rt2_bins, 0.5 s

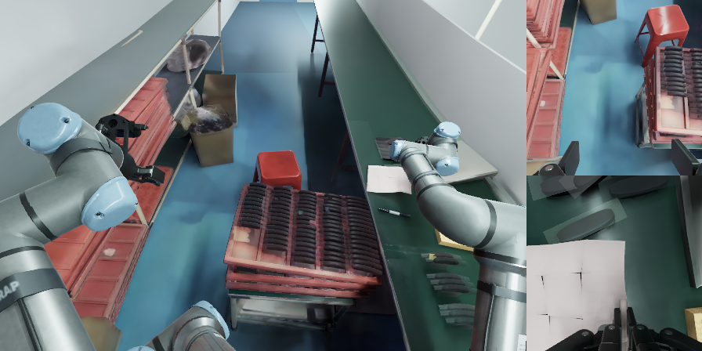R 833 -593 69, 19 -5 -98, -25 -97 0, 9. L 376 376 421, 47 1 -88, 3 -100 1, 88. Camera -60 53 931, 69 3 -72, 7 -100 3

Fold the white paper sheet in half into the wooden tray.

0 92 83 218 128 129 134 255 128 128 128 128 128 128 0
